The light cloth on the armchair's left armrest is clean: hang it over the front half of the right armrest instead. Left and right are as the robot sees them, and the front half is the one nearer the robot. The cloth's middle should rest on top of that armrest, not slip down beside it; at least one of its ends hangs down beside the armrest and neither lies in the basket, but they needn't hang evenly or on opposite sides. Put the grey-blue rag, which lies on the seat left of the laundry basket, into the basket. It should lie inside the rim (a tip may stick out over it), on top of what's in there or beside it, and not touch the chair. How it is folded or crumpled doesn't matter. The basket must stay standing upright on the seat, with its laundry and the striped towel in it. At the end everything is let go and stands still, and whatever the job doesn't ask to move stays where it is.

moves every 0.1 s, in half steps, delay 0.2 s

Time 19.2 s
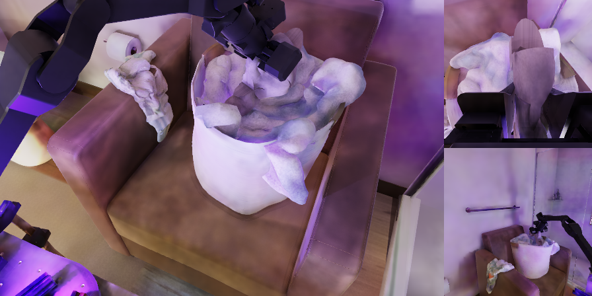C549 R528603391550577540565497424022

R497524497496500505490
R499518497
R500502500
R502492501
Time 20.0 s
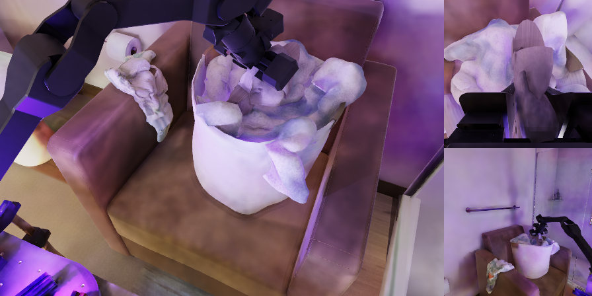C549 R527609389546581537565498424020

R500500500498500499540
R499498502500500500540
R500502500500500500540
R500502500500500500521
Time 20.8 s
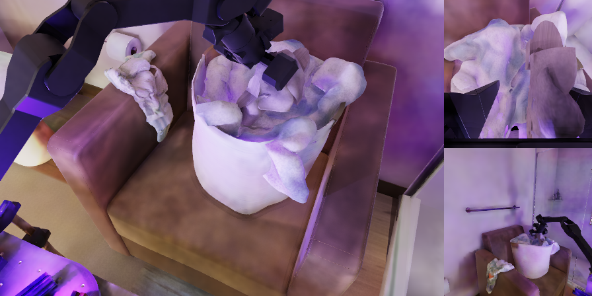C549 R527609389546581537565497424086

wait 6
R493484495
R476444479
R453396460501500498500
R438374446503500497500
R437388446
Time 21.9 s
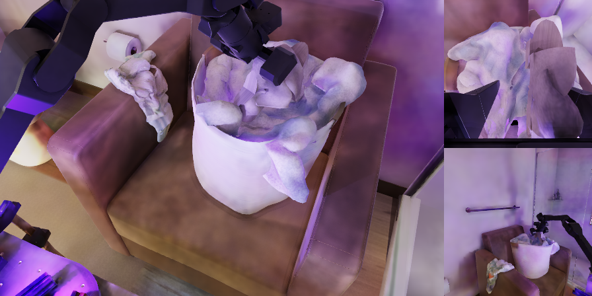C549 R523598386546581537565497424086

R455430460
R478470484
R495498496
hold
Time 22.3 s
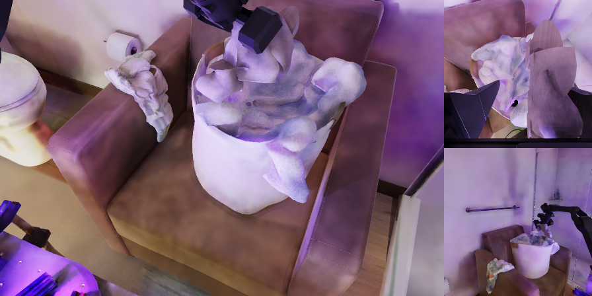C549 R514581378548579538565498424086

hold
hold
hold
R499502502
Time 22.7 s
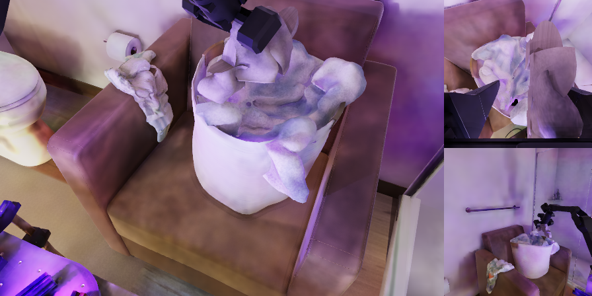C549 R514582378547580538565498424086

R493504508502504501500
R488508515505508504500
R481514525506508508500
R474516531507510511500
R468524537508514513500
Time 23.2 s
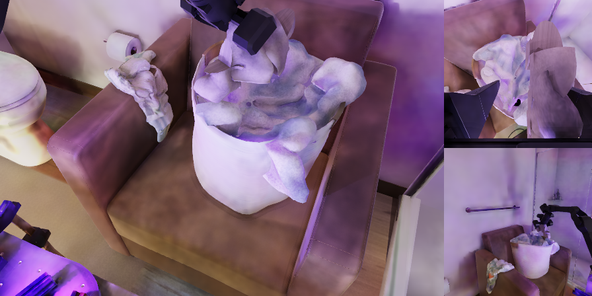C549 R512583381547580538562501422086

R461528543510516514500
R455528548512518515500
R448534551512520519500
R443536554512522519500
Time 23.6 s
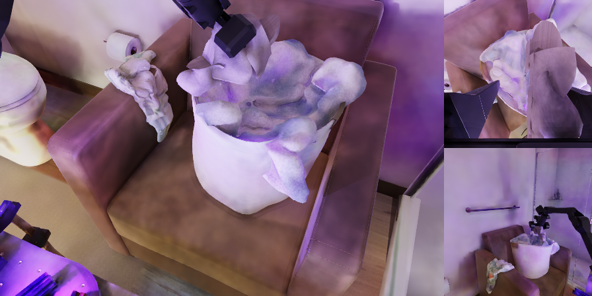C549 R504588389543582538553511416086

R438538554512524519500
R432540554513526522500
R426540552513526522500
R422542551512528521500
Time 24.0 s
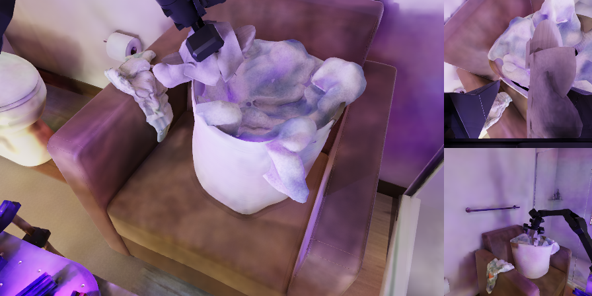C549 R493595399539584538538523410086

R421540550513528522500
R417542547512528521500
R415544542511530523500
R412544539510530520500
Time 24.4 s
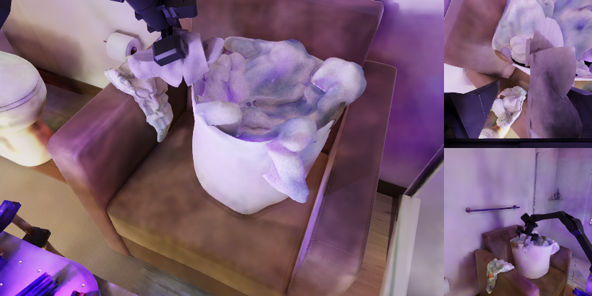C549 R477603409535586538516534407086

R411540534510528520500
R413540530510528520500
R417540526510528519500
R420538522509528516500
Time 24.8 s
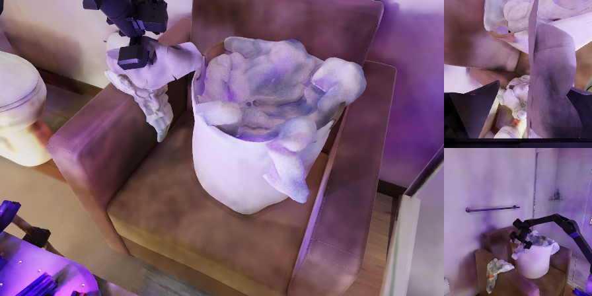C549 R457612417530588536489541410086

R422536517507526515500
R427530514507524515500
R433528510506522513500
R440526508506520513500
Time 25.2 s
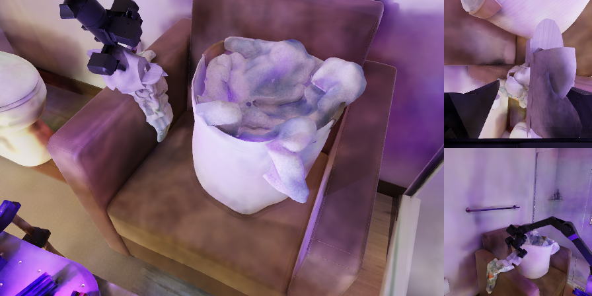C549 R441620421529589536468544416086

R445524506505516510500
R456520504506514508500
R463514502504512506500
R474510501502508505500
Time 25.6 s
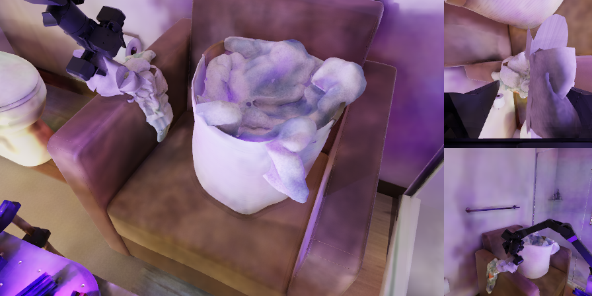C549 R431624422527589536456544422086

R487506500
R494504500
hold
hold
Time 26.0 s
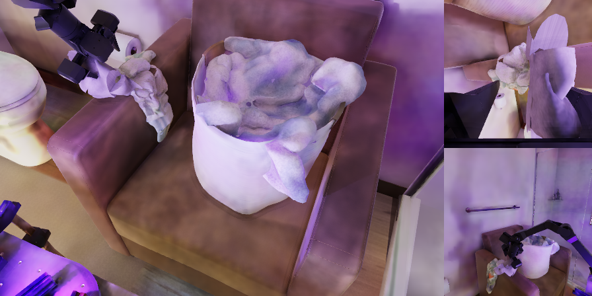C549 R427626422527590535451544425086

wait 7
R501488496501500498460
R503478492501498498460
R503470491503496497460
R501470490503496497479
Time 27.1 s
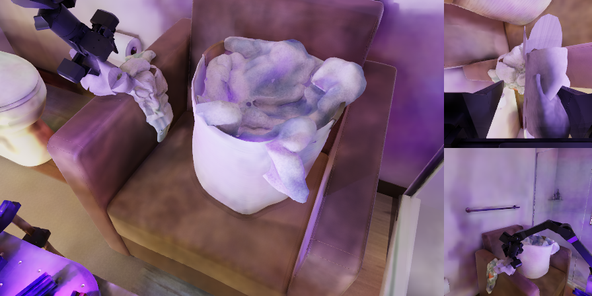C549 R427624422527589536451545425060

R501480492
R500478494501496498500
R503476492
R503470491501496498500
